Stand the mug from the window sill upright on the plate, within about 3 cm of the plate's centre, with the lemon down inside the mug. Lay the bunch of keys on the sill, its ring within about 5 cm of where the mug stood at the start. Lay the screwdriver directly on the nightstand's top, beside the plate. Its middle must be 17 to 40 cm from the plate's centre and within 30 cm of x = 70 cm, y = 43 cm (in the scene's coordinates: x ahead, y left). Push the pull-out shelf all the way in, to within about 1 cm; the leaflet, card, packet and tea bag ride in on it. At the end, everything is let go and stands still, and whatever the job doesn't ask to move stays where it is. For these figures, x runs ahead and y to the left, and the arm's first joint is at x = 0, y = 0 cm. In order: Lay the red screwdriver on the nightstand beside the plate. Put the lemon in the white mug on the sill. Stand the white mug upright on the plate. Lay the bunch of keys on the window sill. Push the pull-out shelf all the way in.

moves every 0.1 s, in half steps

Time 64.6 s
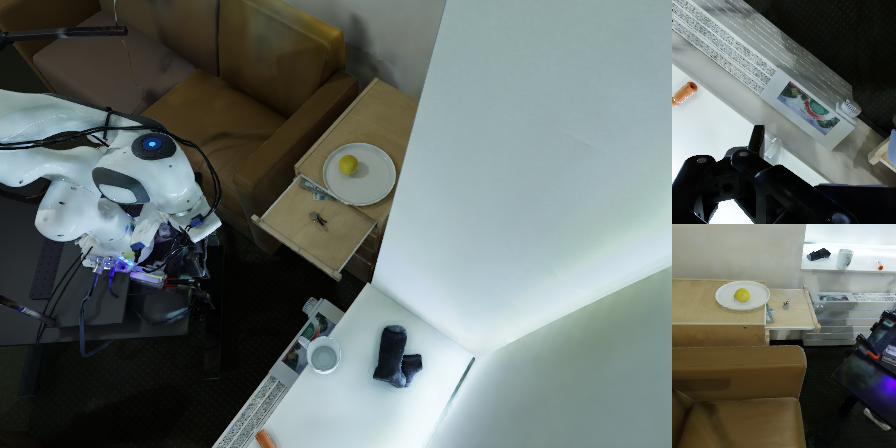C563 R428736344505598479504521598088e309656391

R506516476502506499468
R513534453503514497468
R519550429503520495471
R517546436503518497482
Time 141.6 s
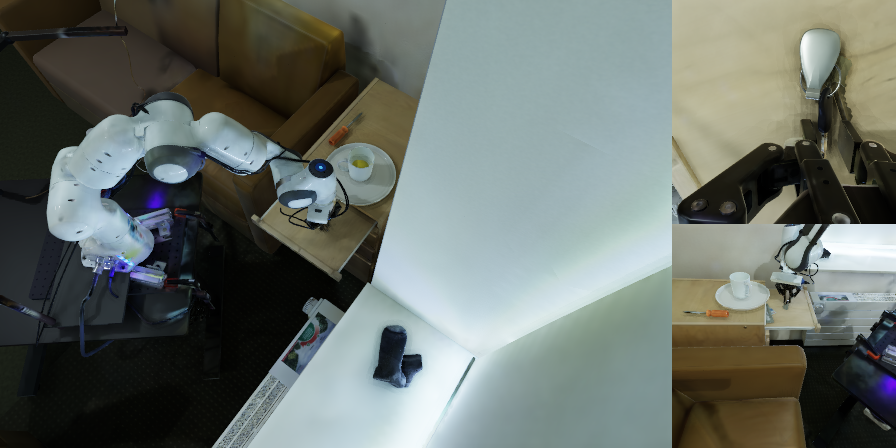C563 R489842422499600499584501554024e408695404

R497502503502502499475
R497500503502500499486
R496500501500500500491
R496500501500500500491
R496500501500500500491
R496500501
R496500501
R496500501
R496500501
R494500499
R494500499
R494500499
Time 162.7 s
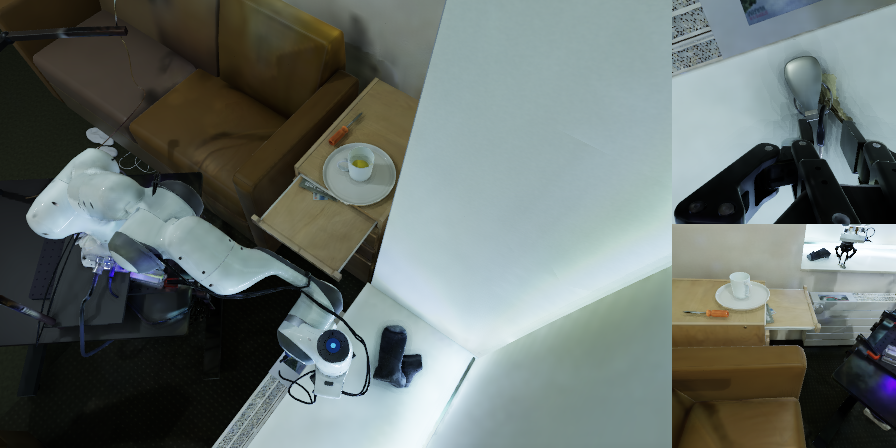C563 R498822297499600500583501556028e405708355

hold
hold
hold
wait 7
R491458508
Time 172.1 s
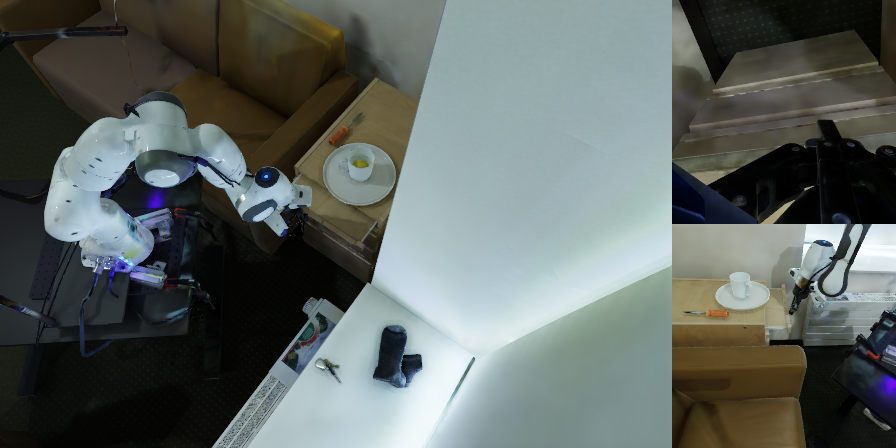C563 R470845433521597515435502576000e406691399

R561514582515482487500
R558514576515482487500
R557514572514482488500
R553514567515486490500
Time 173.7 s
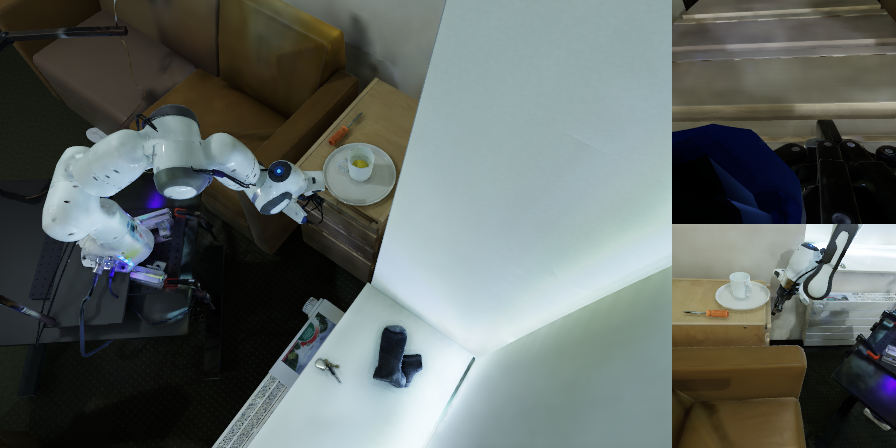C563 R482846452526592528425501566000e411701398

R517512517504496499500
R516510516
R514510514
R510508509
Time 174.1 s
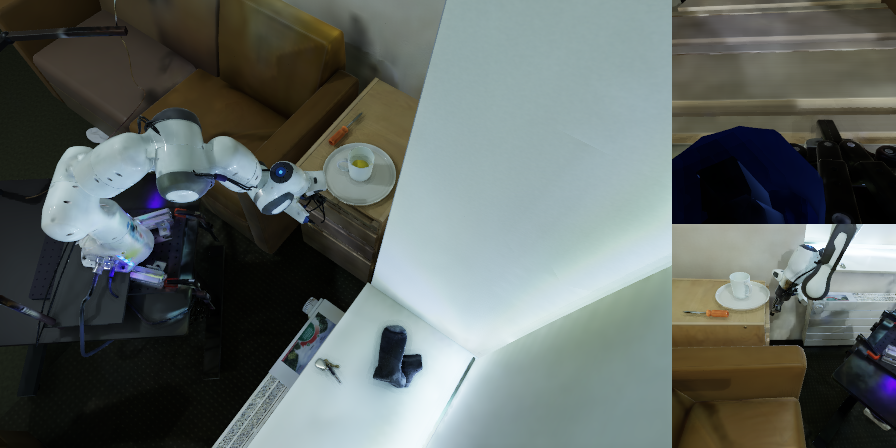C563 R484846453526592530424501565000e412703397

R507506505
hold
hold
R500494500
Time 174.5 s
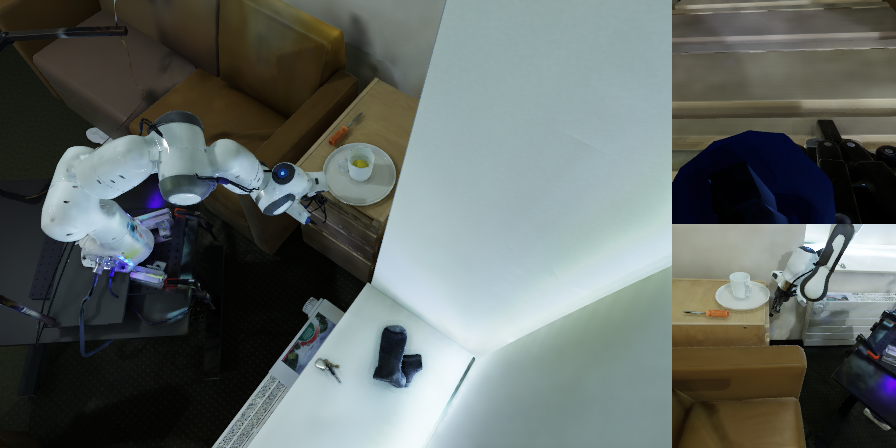C563 R484848454526592530424500565000e413704396

R500492500
R500492500
R500492500
R500492500
R500492500
R500492500
R484478477500500500540
R469464456498500501540
R456456441497500503540
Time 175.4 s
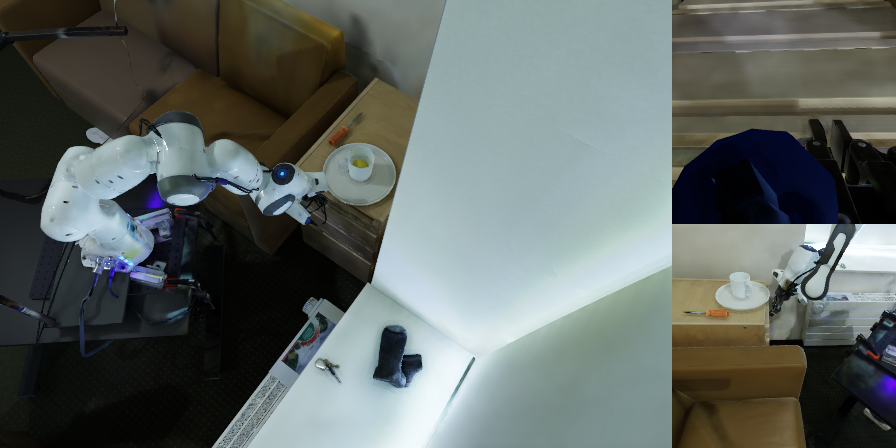C563 R485846452526592530424501565017e412702395

R442426431491500508540
R429406424486500512540
R421388420481500518540
R417376418478500521540
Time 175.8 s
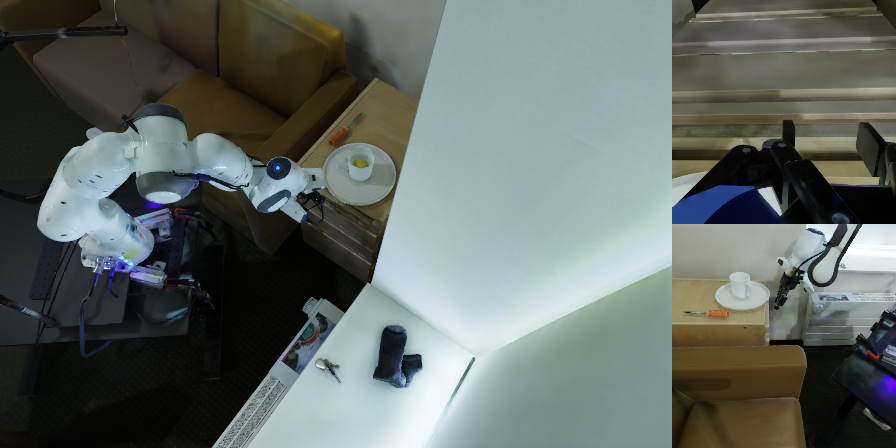C563 R482832446524593527424501565055e406690390

R427410431481500518538
R436452444485500513528
R444492461491500510519
R450516474495502509510
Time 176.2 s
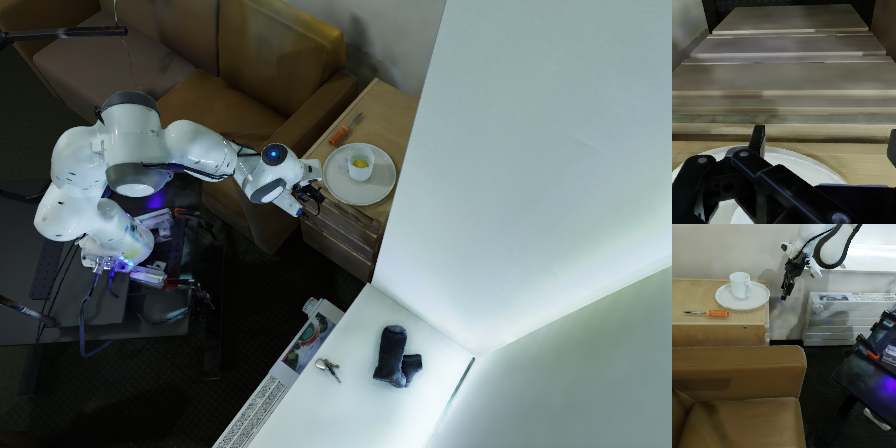C563 R478821441521595522423503564088e397679387

R458522478498502510500
R465520477496502508500
R475514479498502507500
R486506486
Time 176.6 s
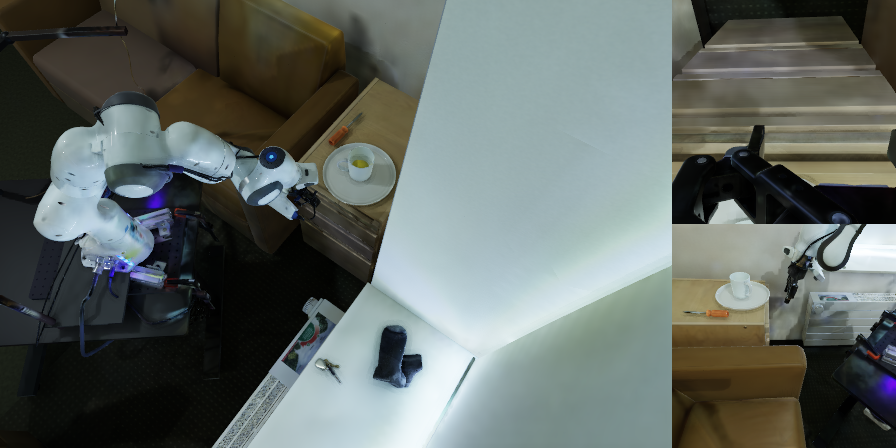C563 R474823439518596521424500565088e397679386

R495500491
R499496496
R502494499
R501496502
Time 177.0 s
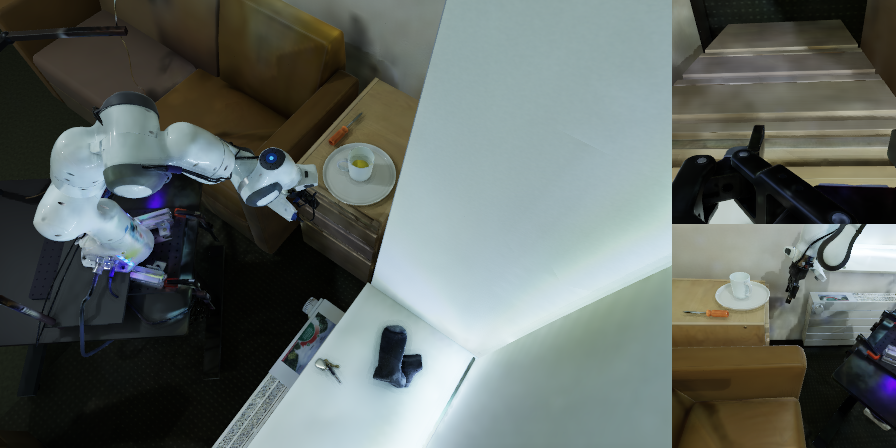C563 R473823438518596520424500565088e397679386

hold
hold
hold
hold
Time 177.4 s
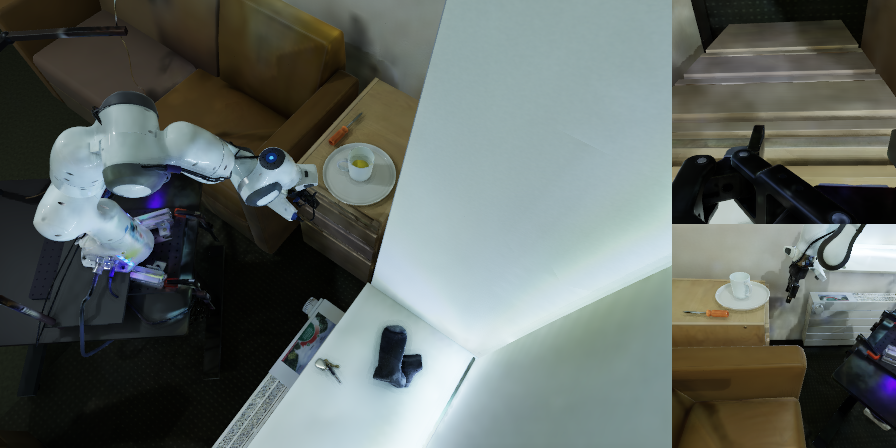C563 R473823438518596520424500565088e397679386

hold
hold
hold
hold
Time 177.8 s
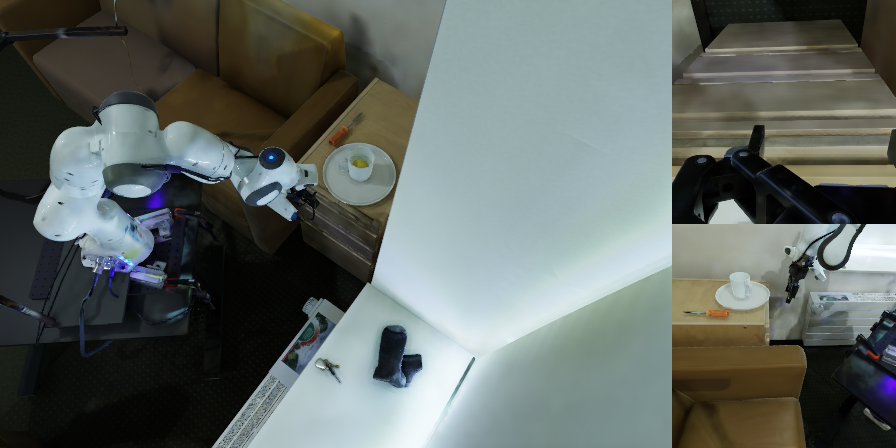C563 R473823438518596520424500565088e397679386

hold
hold
hold
hold
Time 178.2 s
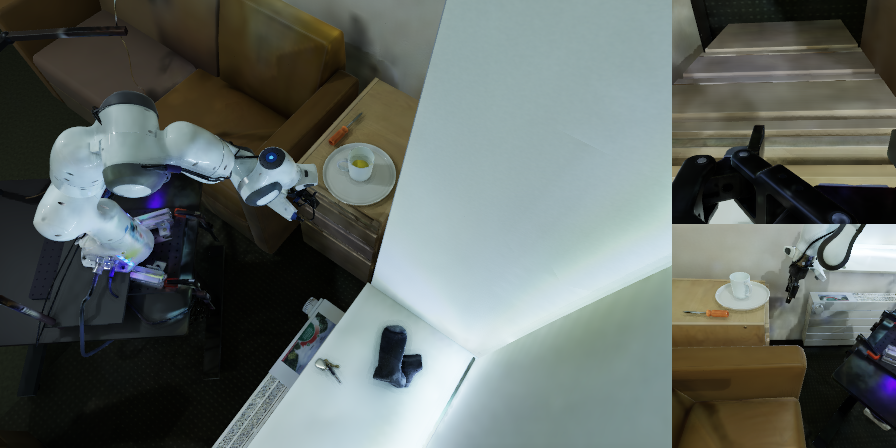C563 R473823438518596520424500565088e397679386

done
